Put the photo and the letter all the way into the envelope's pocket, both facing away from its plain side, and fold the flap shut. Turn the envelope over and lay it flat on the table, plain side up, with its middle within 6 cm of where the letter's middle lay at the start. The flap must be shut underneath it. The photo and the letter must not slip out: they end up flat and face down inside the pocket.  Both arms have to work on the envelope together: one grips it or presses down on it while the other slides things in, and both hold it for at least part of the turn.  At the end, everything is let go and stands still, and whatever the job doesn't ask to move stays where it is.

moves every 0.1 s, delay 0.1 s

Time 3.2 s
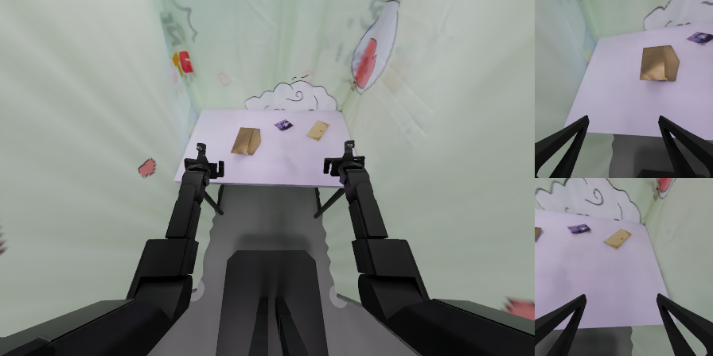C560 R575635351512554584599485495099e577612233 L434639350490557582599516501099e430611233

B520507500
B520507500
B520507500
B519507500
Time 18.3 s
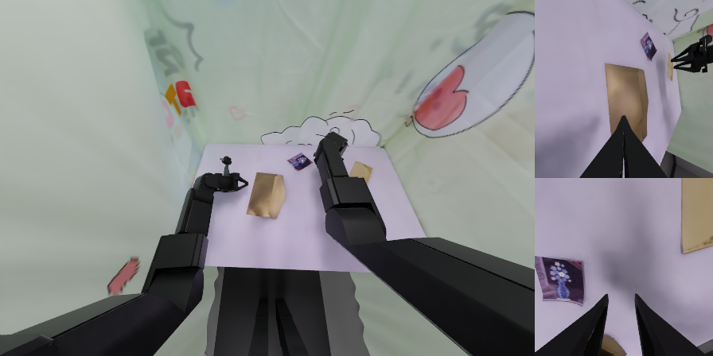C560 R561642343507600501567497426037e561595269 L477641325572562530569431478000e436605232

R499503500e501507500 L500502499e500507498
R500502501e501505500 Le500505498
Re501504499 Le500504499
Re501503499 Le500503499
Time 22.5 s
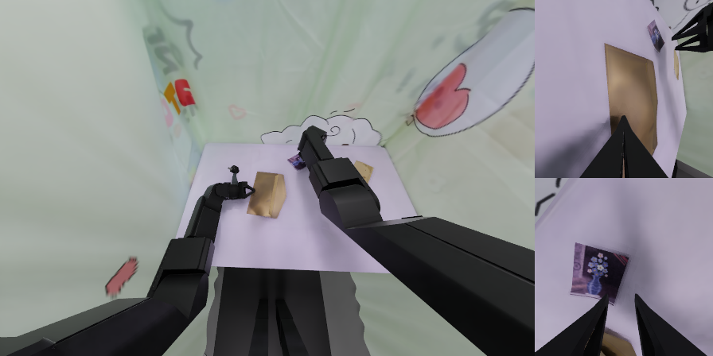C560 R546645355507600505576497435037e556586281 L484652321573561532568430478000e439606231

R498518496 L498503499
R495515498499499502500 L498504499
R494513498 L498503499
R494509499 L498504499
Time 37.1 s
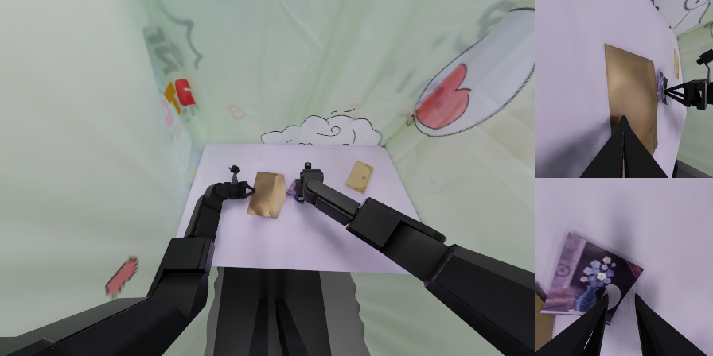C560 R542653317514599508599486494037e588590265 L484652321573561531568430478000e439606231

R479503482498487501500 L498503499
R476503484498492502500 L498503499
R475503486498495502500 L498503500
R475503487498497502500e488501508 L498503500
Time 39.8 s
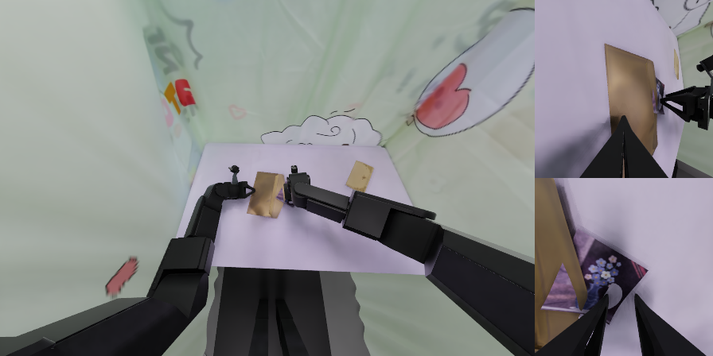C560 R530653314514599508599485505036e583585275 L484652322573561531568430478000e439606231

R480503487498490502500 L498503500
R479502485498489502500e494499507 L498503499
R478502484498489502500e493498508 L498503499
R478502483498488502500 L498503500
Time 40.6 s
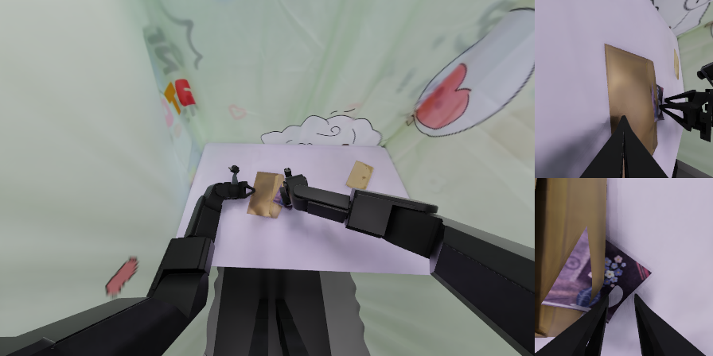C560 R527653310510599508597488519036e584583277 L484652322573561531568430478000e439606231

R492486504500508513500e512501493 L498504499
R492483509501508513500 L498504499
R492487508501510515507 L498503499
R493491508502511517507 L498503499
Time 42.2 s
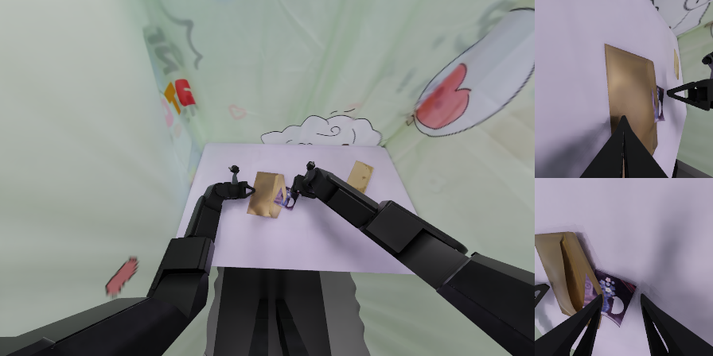C560 R530650318471595514593532482053e595590260 L484652322573561531568430478000e439606231

R492494501 L498503500
R492495501 L498503500
R494497500 L498503500
R496497500 L498503499
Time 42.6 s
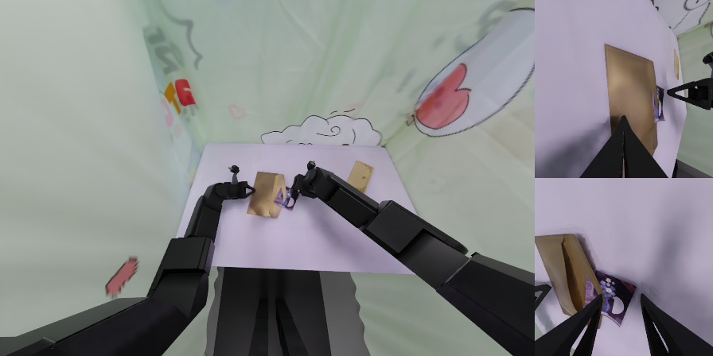C560 R530649319470594514593532481053e595590259 L484652322573561531568430478000e439606231

R496499500 L498504499
R497500500 L498503500
L498503500
L498503499
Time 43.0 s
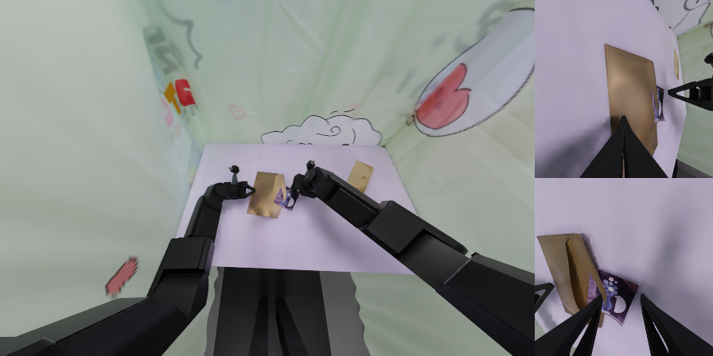C560 R529648319469594514593533482053e594590259 L484652322573561531568430478000e439606231

L498503499
L498503500
R490505500500504500500 L498503500
R481509501500508500500 L498503500
R482511499500505500500 L498503500
R495512499 L498503500
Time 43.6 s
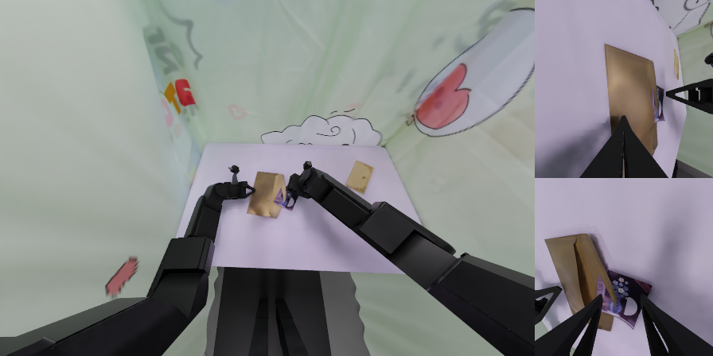C560 R523649319468593516591535477053e590592259 L484652322573561531568430478000e439606231

R509512501499502497500 L498504499
R511512502499502497500 L498504499
R505509502500497498500 L498503499
R500507501500491498500 L498503500
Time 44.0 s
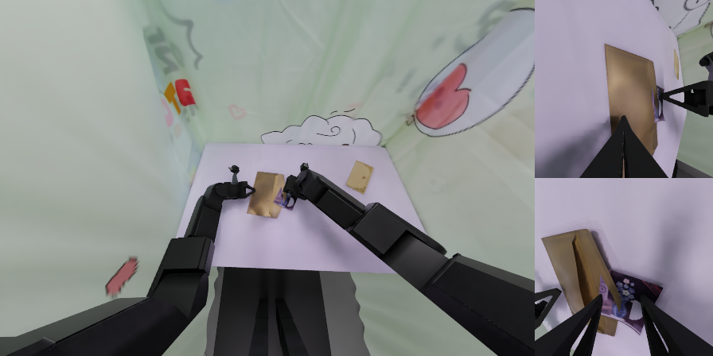C560 R521651319468593516591535476053e587593259 L484652322573561531568430478000e439606231

R497505502500489498500 L498503500
R498505504500488497500 L498503500
R500506504500489497500 L498504499
R502506504500489496500 L498503499
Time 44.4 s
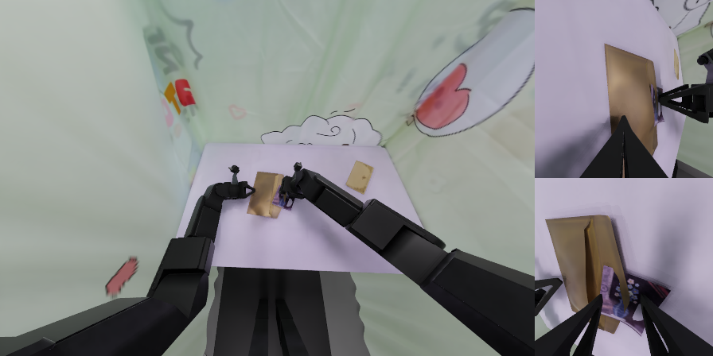C560 R517651318464593511592537491053e587592262 L484652322573561531568430478000e439606231

R506504503500494496500 L498503499
R510502504501499497500 L498503500
R511499503 L498503500
R511497503500501498500 L498503500
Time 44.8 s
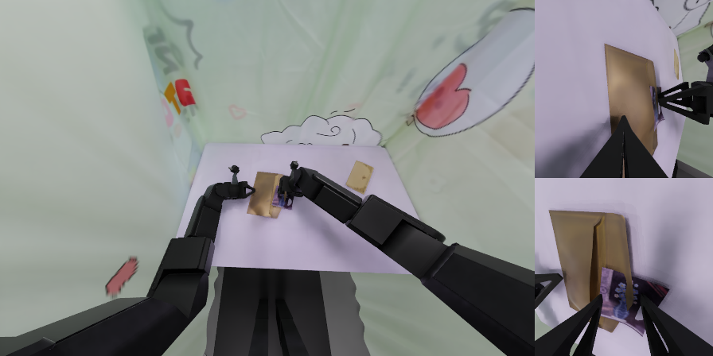C560 R516651318464593508593536497053e588590265 L484652322573561531568430478000e439606231

R514496504501506498500 L498503499
R515496505501508498500 L498503499
R512496505501506499500 L498503500
R513501501501504499500 L498503500
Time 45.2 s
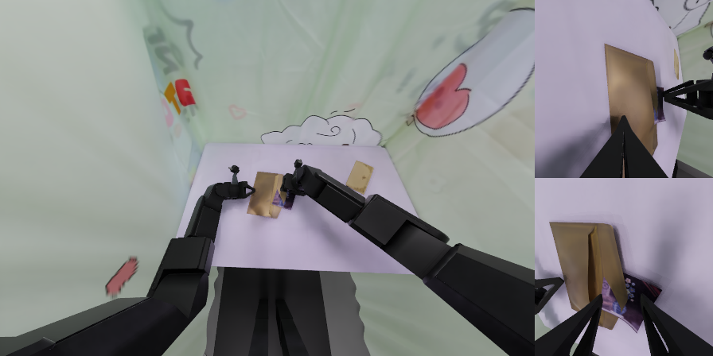C560 R519649320466594510593535491053e589590265 L484652322573561531568430478000e439606231

R513502500501504499500 L498503500
R515502501500505498500 L498503500
R514501503500504499500 L498503500
R512500503501504499500 L498503499
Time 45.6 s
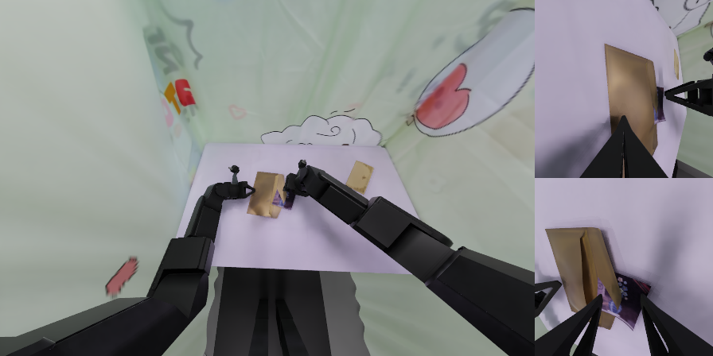C560 R522649320467594512593534486053e590590263 L484652322573561531568430478000e439606231

R513501501501504499500e504504492 L498503499
R509502500 L498503500
R506502500 L498503500
R505501501 L498503500
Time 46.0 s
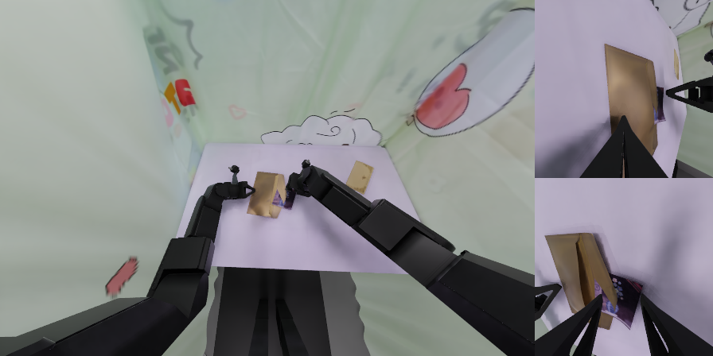C560 R524648320467594514592535482053e591591261 L484652322573561531568430478000e439606231

R504501502 L498503499
R505502502 L498503499
R505502502 L498503500
R505502502 L498503500
R504502502 L498503500
R503501501 L498503499
L498503500
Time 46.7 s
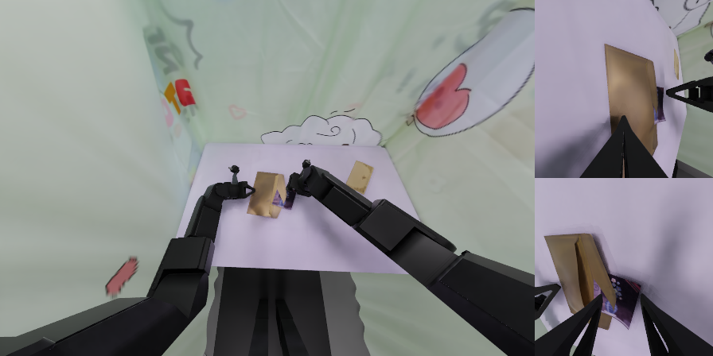C560 R525648320468594514592534482053e591591261 L484652322573561531568430478000e439606231

R501502500 L498503500
R500501500 L498503500
R500501501 L498504499
L498503499
R502505499 L498503499
R503508498 L498503500
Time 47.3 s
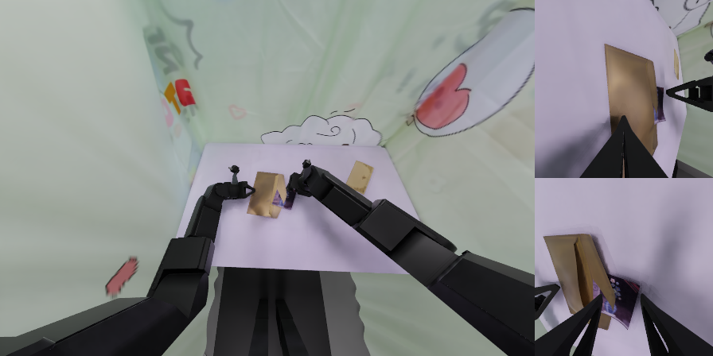C560 R525648320468594514592534482053e591591260 L484652322573561531568430478000e439606231

R503510499 L498503500
R503513498 L498503500
R498510500 L498503500
R493506502 L498503499
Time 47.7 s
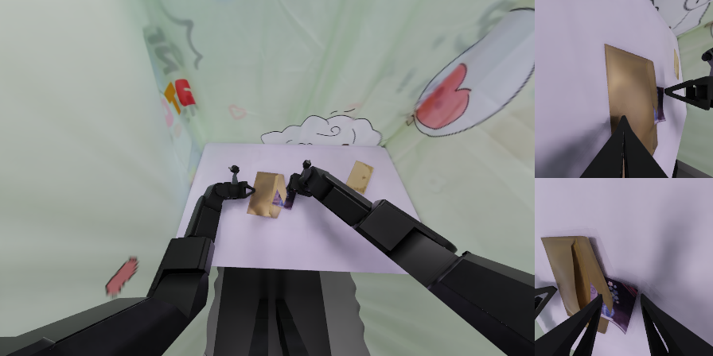C560 R526650321468594515593534483053e591591260 L484652322573561531568430478000e439606231

R488503505 L498503499
R483503506 L498503500
R487501506 L498503500
R494500504 L498503500
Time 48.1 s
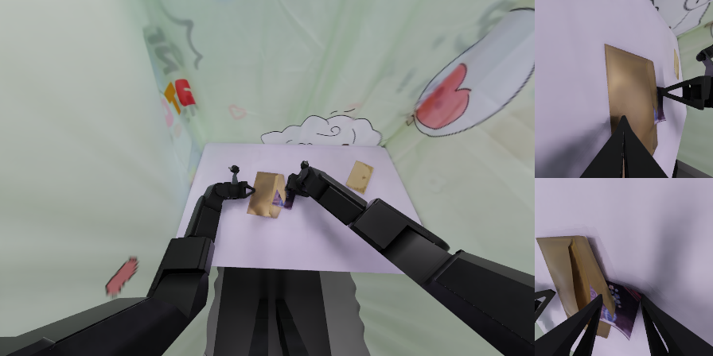C560 R524652321468594514592534482053e589592261 L484652322573561531568430478000e439606231

R506496499 L498503500
R515491496 L498503499
R524485498500501497500 L498504499
R527481502500502495500 L498503500
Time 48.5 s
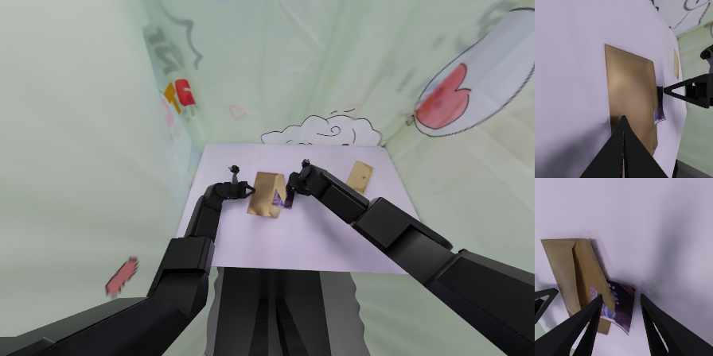C560 R527649321469594513593533481053e591591262 L484652322573561531568430478000e439606231

R524481505500502495500 L498503500
R524480509501502495500 L498503499
R529488509501503495500 L498504499
R532496506501504495500 L498503500
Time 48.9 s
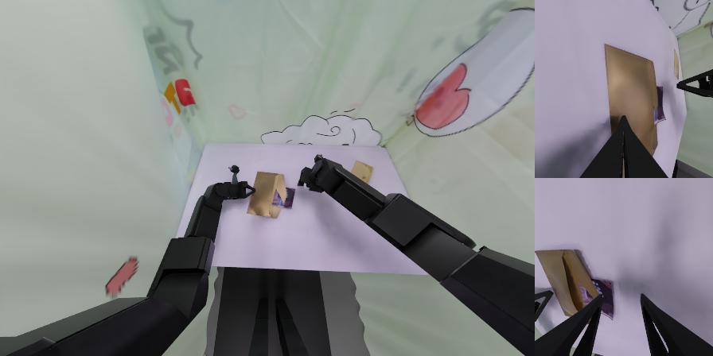C560 R539643323477596513594525476053e598586262 L484652322573561531568430478000e439606231

R523500503500503497500 L498503500
R524500504500503497500 L498503499
R530500506500504497500 L498503499
R528500505500504497500e510498493 L498503500
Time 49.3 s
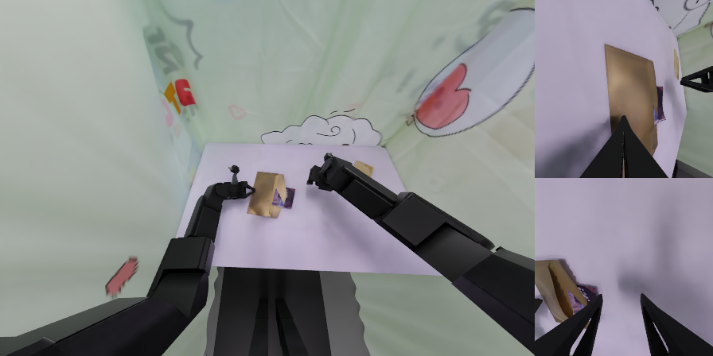C560 R549643324483598514594520472053e603583262 L484652322573561531568430478000e439606231

R531500505500504497494e510498493 L498503500
R531502505499504498494 L498503500
R531505501498504497500 L498503500
R536506502498506496500 L498503499
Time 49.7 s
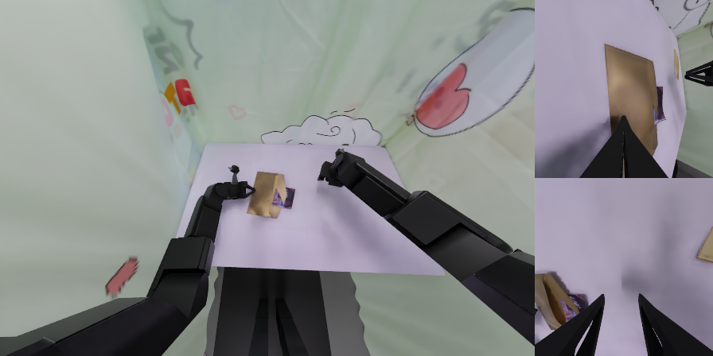C560 R561641327488598516593517468047e607581260 L484652322573561531568430478000e439606231

R534504503499505497500 L498503499
R532503503499504497500 L498503500
R536503503499505496500 L498503500
R537503504499505497500 L498503499
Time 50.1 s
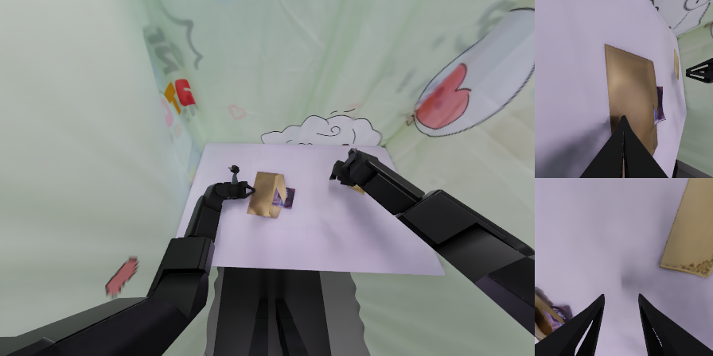C560 R574641329494599516592512462047e612578258 L484652322573561531568430478000e439606231

R535503505499505497500 L498503499
R538503505499505497494 L498503500
R537503505499504497494 L498502500
R540500507500505496500e507496496 L498503500
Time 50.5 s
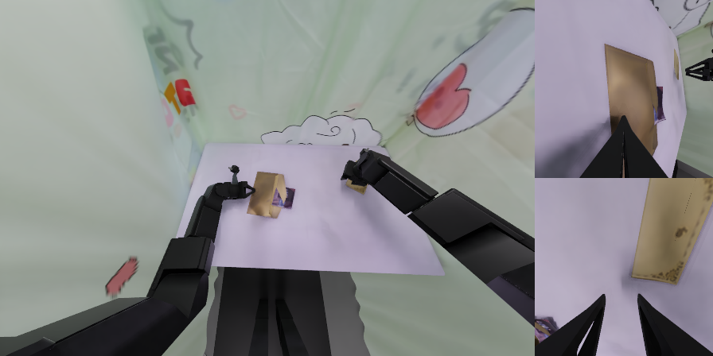C560 R587642329498599514590508458043e616575257 L484652322573561531568430478000e439606231

R541499508500506496500e506496497 L498503500
R539502506500506498500 L498503500
R539503504499505497500 L498503499
R530500505500504498500 L498503500
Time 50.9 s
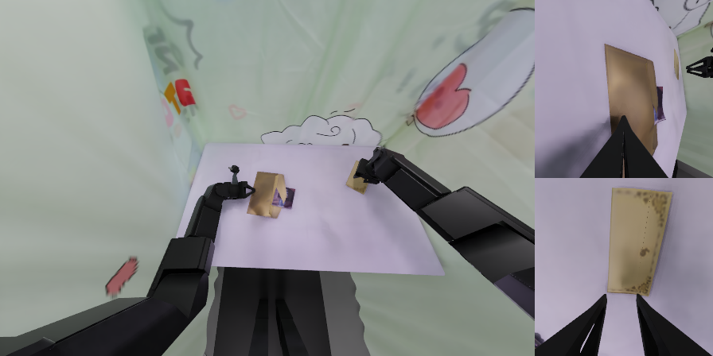C560 R601642331504599514588503453041e619573256 L484652322573561531568430478000e439606231

R523499506500503498500 L498503500
R519501505500503499500 L498503500
R520501504500503499500 L498503499
R520500503500503499500 L498503499
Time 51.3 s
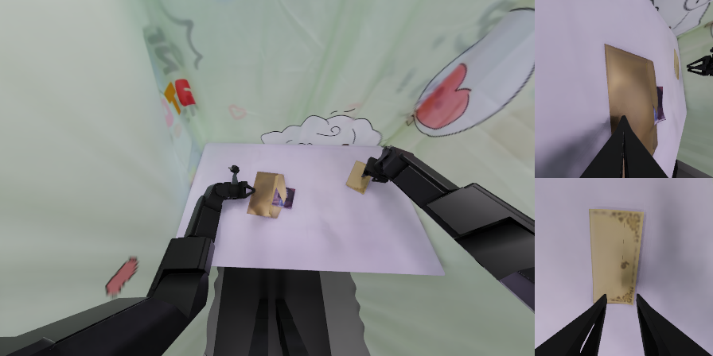C560 R610642333507599514587501451041e620570256 L484652322573561531568430478000e439606231

R516500503 L498503500
R512500504500502499500 L498503500
R510500503 L498503500
R509500504 L498503499
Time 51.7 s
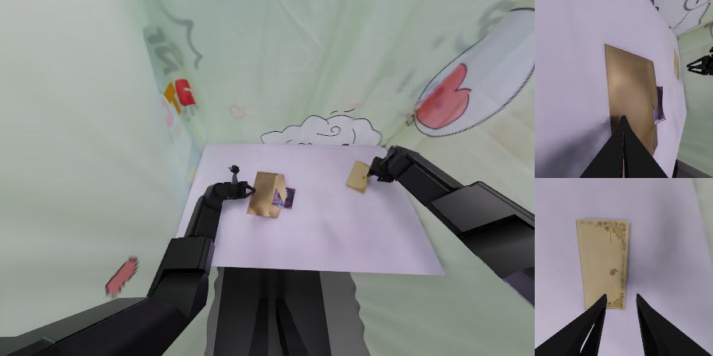C560 R615642333508599513586500449041e621569256 L484652322573561531568430478000e439606231

R509500503500502500500 L498503499
R510500502 L498503500
R508500503 L498502500
R506500502 L498503500
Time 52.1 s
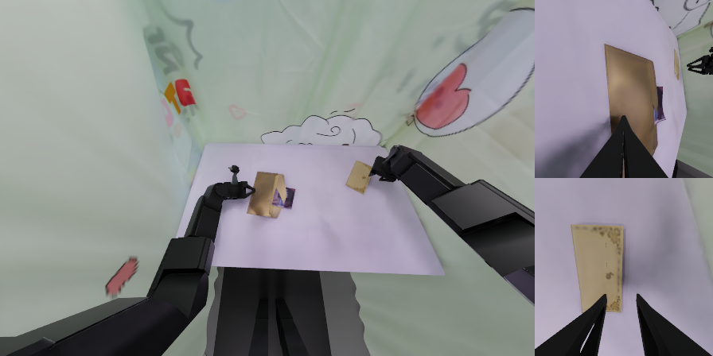C560 R618642334509599513585499448041e621569257 L484652322573561532568430478000e439606231

R502500502 L498503500
R501499502 L498503500
R501499502 L498503499
R501499502 L498503500
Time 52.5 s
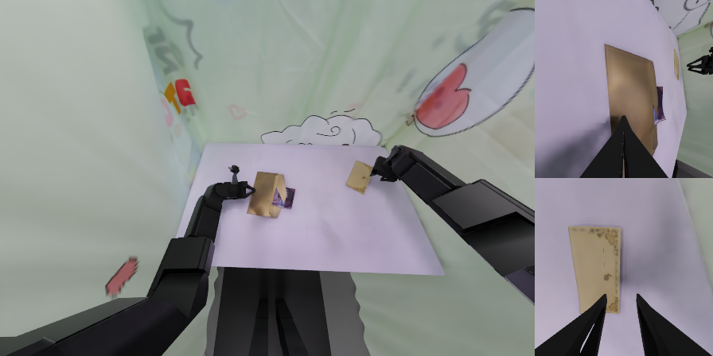C560 R619642334509599513585499448041e621568257 L484652322573561532568430478000e439606231

R501500502 L498503500
L498503500
L498503499
L498503499
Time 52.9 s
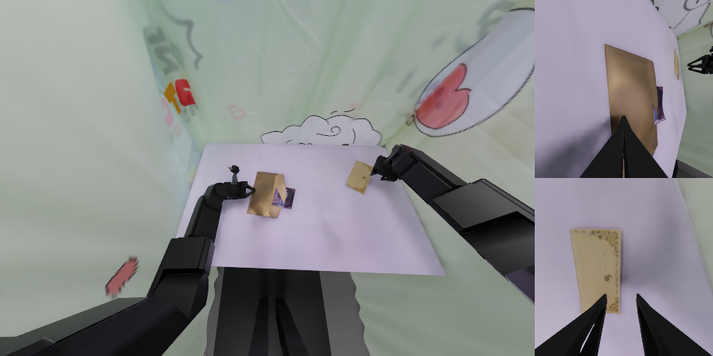C560 R619642334509599513585499447041e621568257 L484652322573561532568430478000e439606231

L498503500
L498503500
L498503500
L498503499
R500512503500501499494 L498503499
R500520505500501499494 L498503500
R498523503 L498503500
R494522502499501501500 L498503500
R497518501 L498503499
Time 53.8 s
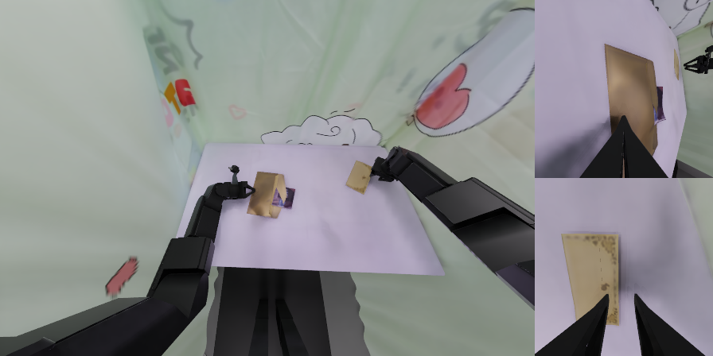C560 R621647336510598514584499446035e619570259 L484652322573561532568430478000e439606231

R497515501 L498503499
R496513501 L498503500
R496509501 L498502500
R495509500 L498503500
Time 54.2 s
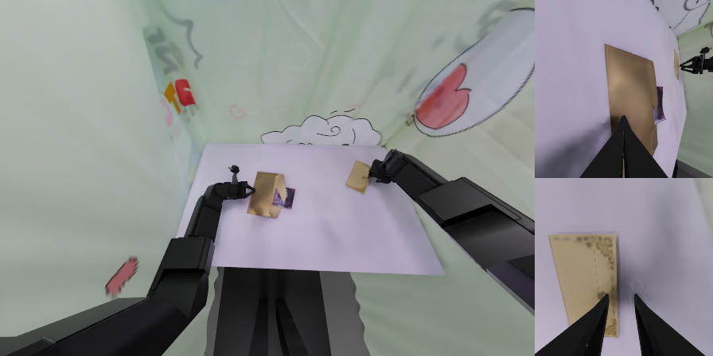C560 R622651336511598514584499445035e617571261 L484652322573561532568430478000e439606231

R495510501 L498503500
R494510500 L498503500
R494509500 L498503499
R495509500 L498503499
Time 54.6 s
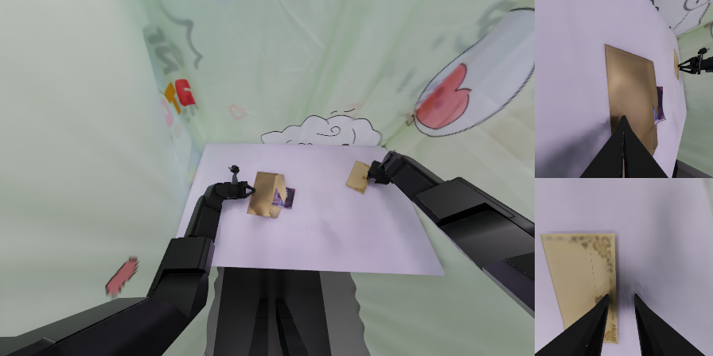C560 R622653337511598514583499445035e616572262 L484652322573561532568430478000e439606231

R494507500 L498503500
R494506499 L498503500
R493506499499500501465 L498503500
R494506499499500501465 L498503499
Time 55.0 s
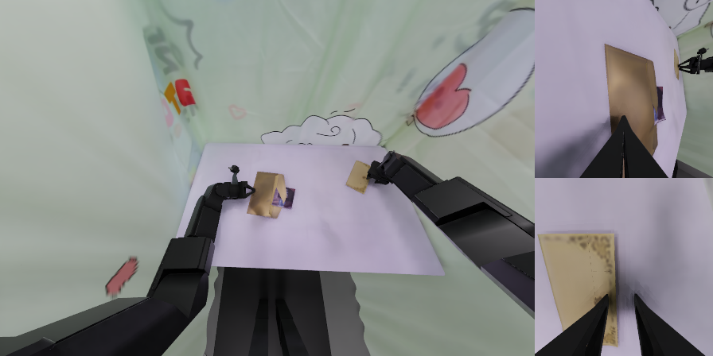C560 R622654337511598514584499445028e615572262 L484652322573561532568430478000e439606231

R494506498499500500480 L498503499
R496506497499500500493 L498503500
R495505498499500500493 L498503500
R496504499500500500493 L498503500
